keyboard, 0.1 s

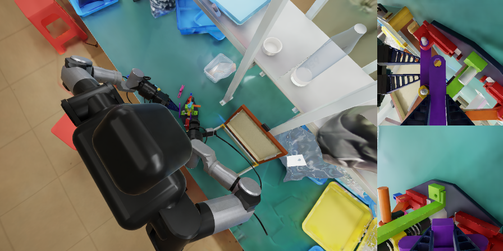R 25 978 256, 9 70 71, -5 71 -70, 22. L -67 962 316, 78 42 -46, 5 70 71, 18. Camera 1044, 0 97 23, 100 0 0

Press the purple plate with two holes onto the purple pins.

R> x22 L> d2 f1 s4 x6
